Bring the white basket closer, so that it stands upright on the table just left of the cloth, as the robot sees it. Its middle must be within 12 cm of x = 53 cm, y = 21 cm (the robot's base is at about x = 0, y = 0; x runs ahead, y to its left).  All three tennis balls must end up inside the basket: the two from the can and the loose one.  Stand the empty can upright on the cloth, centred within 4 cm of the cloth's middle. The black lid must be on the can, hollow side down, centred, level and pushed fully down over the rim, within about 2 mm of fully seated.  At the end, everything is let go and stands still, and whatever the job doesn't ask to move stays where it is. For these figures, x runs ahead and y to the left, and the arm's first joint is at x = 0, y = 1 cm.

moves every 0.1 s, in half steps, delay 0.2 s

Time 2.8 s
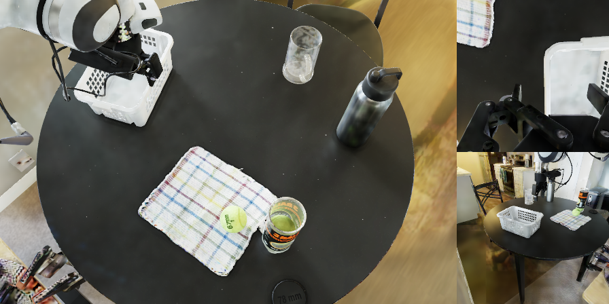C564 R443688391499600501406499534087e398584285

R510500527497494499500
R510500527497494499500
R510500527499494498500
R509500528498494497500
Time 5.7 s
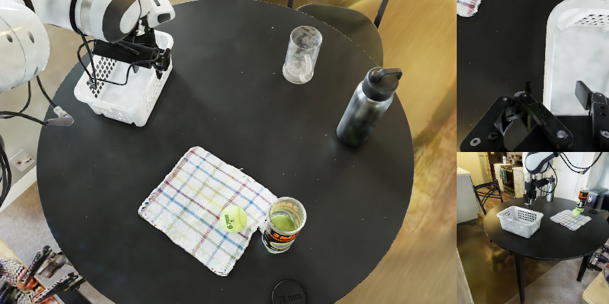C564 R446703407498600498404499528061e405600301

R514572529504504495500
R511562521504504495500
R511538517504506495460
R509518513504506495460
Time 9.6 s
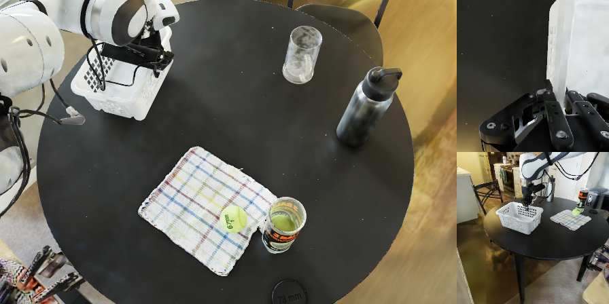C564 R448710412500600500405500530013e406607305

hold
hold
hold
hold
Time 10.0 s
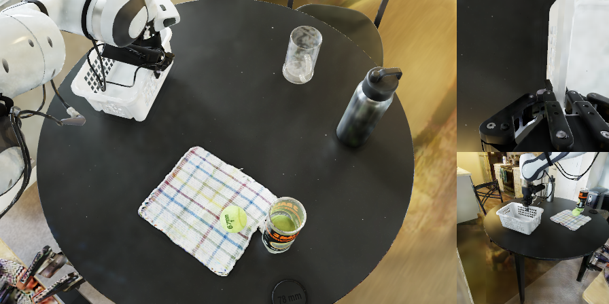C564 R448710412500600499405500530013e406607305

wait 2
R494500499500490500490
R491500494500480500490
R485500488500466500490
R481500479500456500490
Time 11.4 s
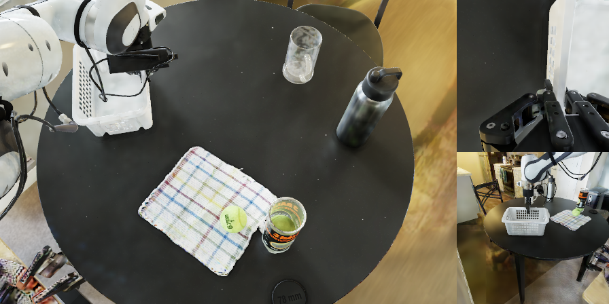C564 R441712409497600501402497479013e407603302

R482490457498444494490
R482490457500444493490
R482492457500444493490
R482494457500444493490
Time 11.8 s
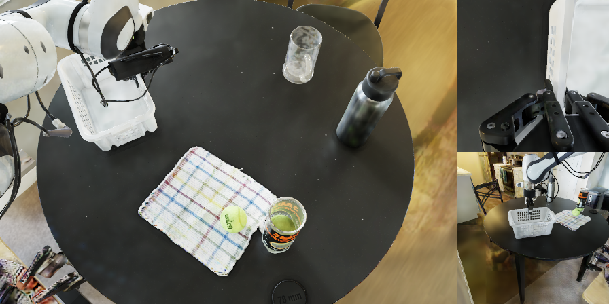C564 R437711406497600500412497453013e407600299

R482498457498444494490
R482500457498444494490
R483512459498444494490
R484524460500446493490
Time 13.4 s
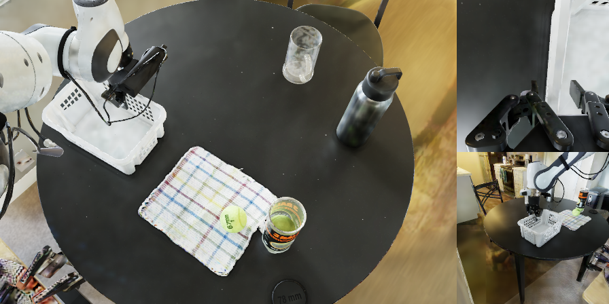C564 R431719397499600500452499412047e408596295

hold
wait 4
R500476500
R500456500
R500424500
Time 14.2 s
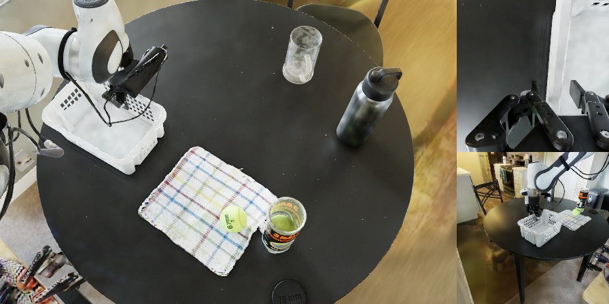C564 R431719397500600500451500413047e408595294

R498398497
R493394493
R488400493
R487432494496500505500
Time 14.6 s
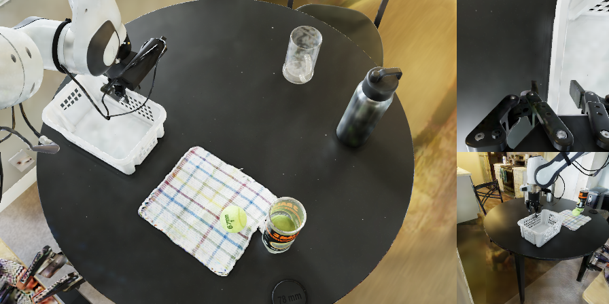C564 R433711398502600501451502413047e406593292

R487462494495498508500
R486484497495498508500
R487496499497498509500
R487496499497498509500
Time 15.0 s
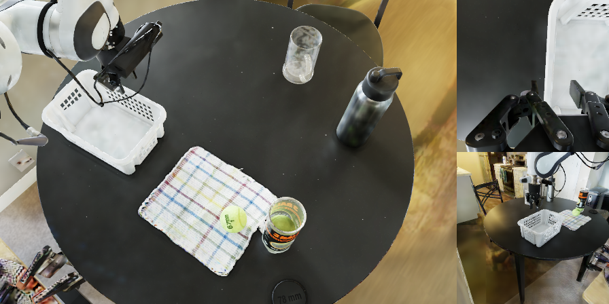C564 R433701397504600501450503413047e403589289

R488496500497498509500
R489496502497496507500
R494496506
R497500507
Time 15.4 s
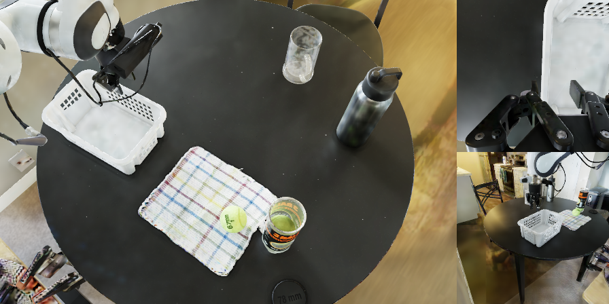C564 R432701396501600500450501413047e404589289

R499502506
R501504504
R501504502
hold
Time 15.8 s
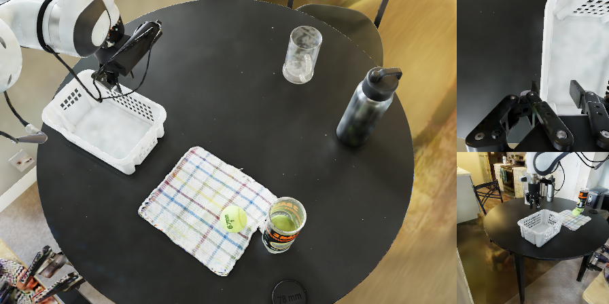C564 R431700397500600499451499413047e404589289

hold
hold
hold
R512500485502512499540
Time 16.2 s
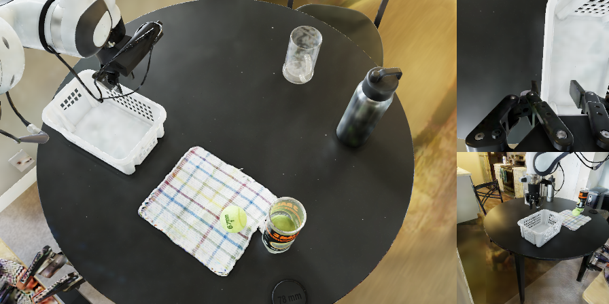C564 R431701397500600499451499413047e404589289

R523500473502522499540
R540502455502538499538
R548502438501548497528
R555502426501554497519
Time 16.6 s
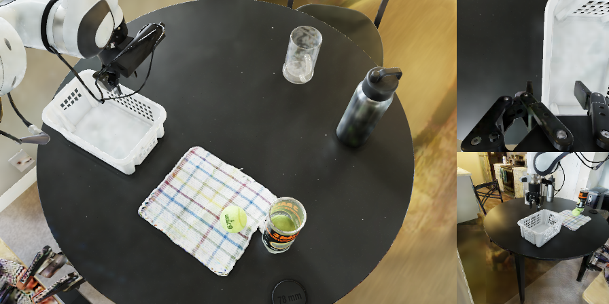C564 R433701396499600499447499415063e405589289

R555500419501558494510
R554498417501560494500
R553498416501560494500
R551496417503560493500
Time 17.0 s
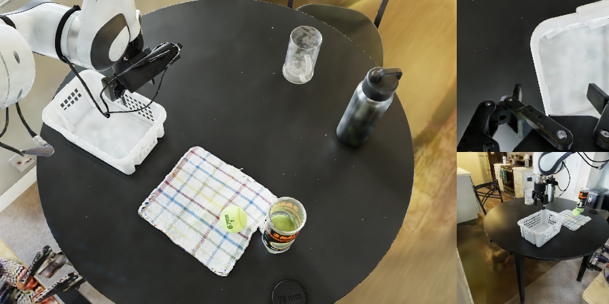C564 R442702388497600499429497430087e406588286

R551496417503562493500
R551498417503562493500
R550498415501562494500
R551498417501560494500
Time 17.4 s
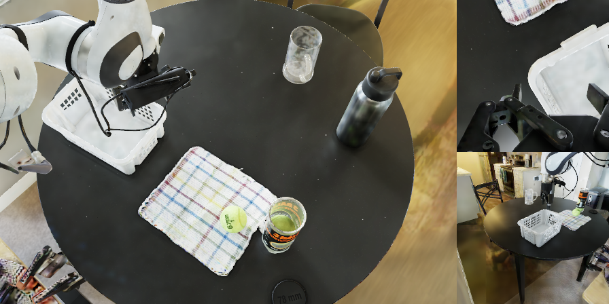C564 R452702377498600499410497456087e405585281

R551498417501560494500
R552498418503560493500
R550498420503562493500
R549498418503562493500
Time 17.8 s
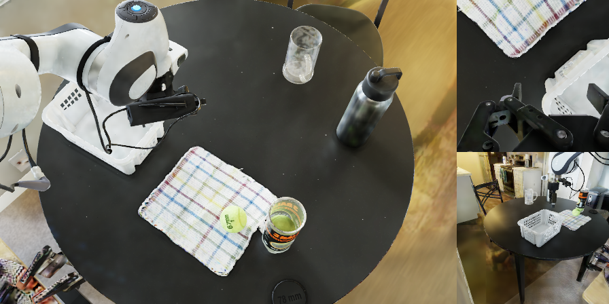C564 R459703368497600498402497479087e405583278

R547498419501562494500
R547498419501562494500
R549496421501562494500
R550498422503562493500
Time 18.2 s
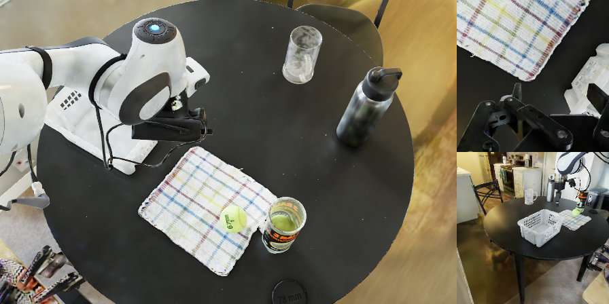C564 R468703358498600498400498507087e406581275

R550498422503560493500
R549498421504560495500
R549498421502560496500
R549498421502562496500
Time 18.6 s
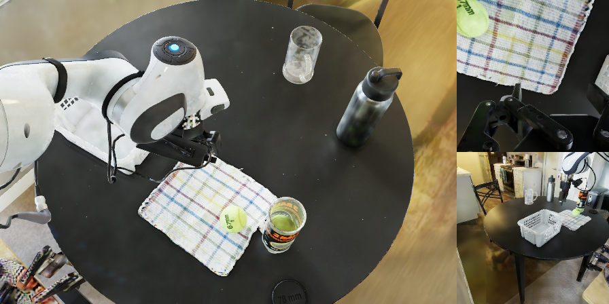C564 R478704347498600499408499538087e407581272

R550498422501562494500
R548498423501562494500
R546498425501562494500
R547500426501562494500
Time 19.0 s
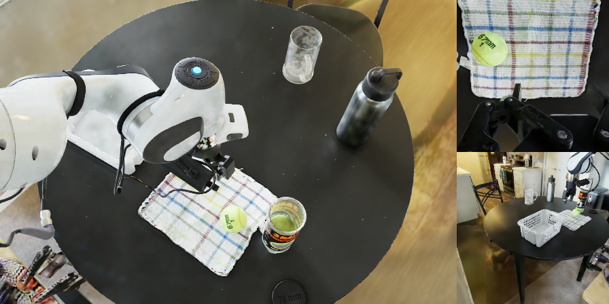C564 R487704337498600499422499562087e408581270

R547500426501562494500
R547502429501560494500
R544504436502556496500
R534506449502546496500
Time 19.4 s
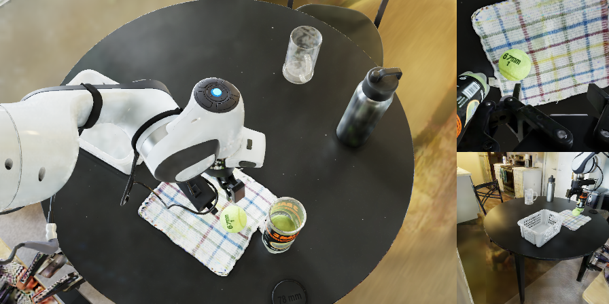C564 R495704327498600499442500582087e410581268

R529512460501542497500
R524516468499538496500
R521520474499536496500
R521518477499532496500
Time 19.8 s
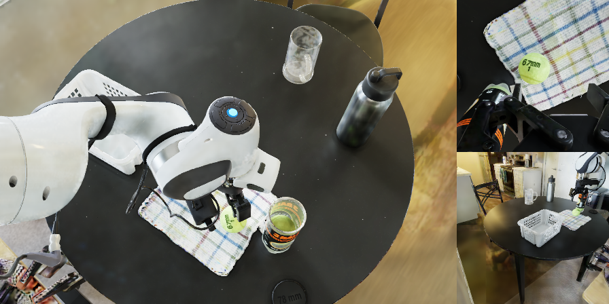C564 R500705320498600499460500592087e411581267

R515514483499524496500
R514514489501522494500
R513516491502520496500
R511520491501522497500
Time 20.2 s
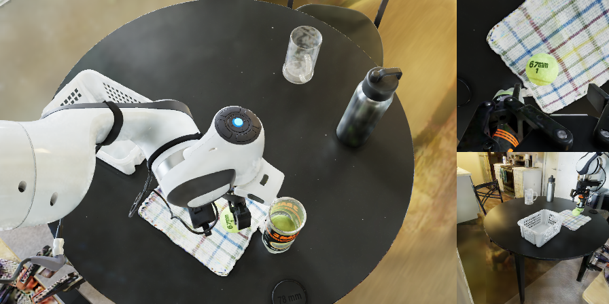C564 R501707318498600499470500595087e412582267

R511522488501522497500
R512520490499520496500
R512514492499516496500
R508508495499512496500
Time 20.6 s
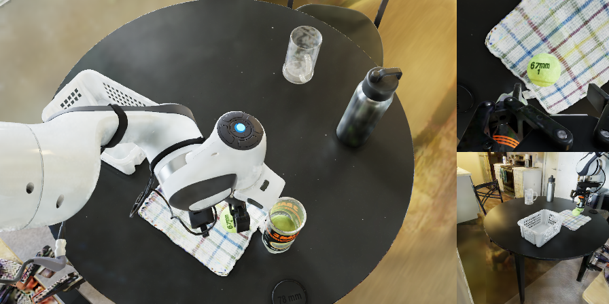C564 R502709317498600500477500597087e413582268

R508504495499510496500
R507502496499508496500
R507502496499508496500
R505502497499506496500
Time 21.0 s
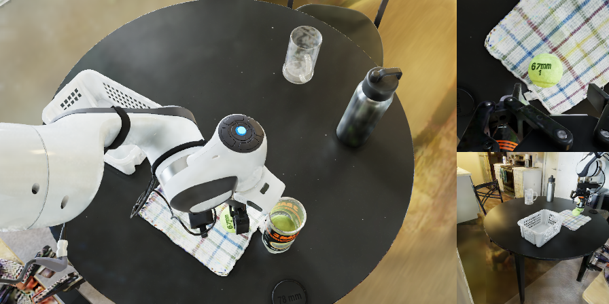C564 R502710317498600500479500598087e413583268

R501504497
R499504498
R495502496
R495502496
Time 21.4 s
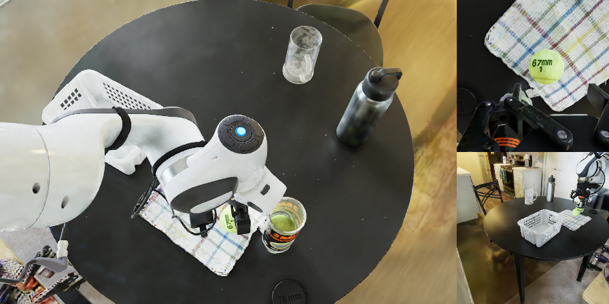C564 R504710317500600500482500598087e413583269

R497500495
R497498495
R498498497
R499496498
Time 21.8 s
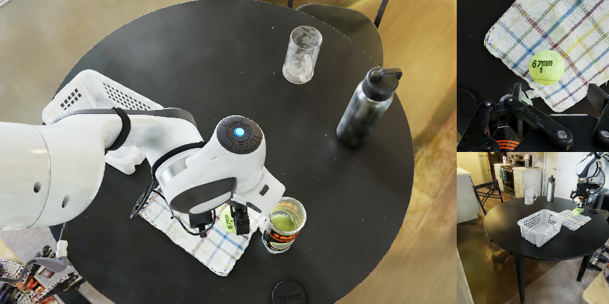C564 R503711316500600500482500598087e413583269

R499496498
R499496498
R499496498
R499496498
R499496498
R499496498
R497498499
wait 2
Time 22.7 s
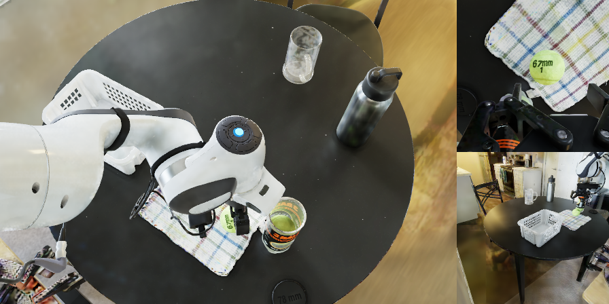C564 R503710316500600500482500598087e413583269

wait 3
R497516499
R496534501
R494558499
R497580502
R501594504
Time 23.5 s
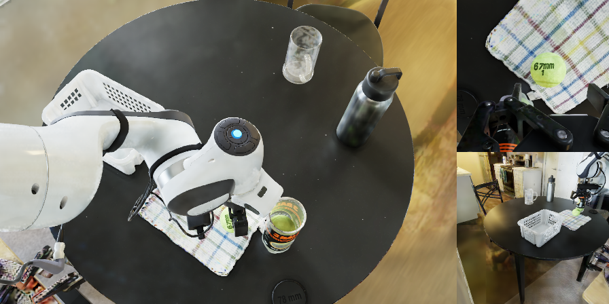C564 R502712316500600499482501598087e413583269

R504600507
R505588508
R508574509
R509556511
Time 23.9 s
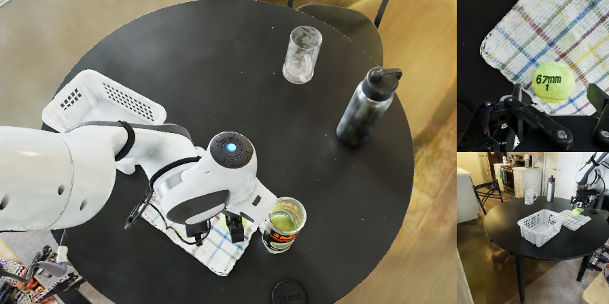C564 R501723315500600498482502598087e417586271

R510544512
R512536511
R512536511
R512530511
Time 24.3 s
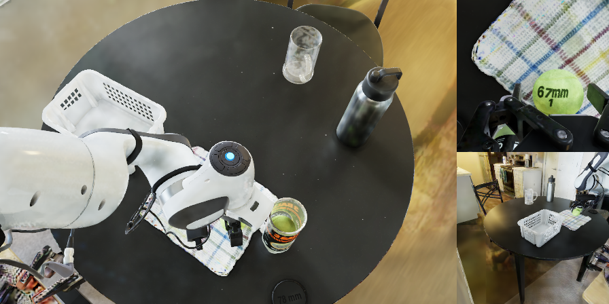C564 R500731314500600498481502598087e420589274

R512524511
R513518513504502502460
R513514513504502502460
R513512513504500502460
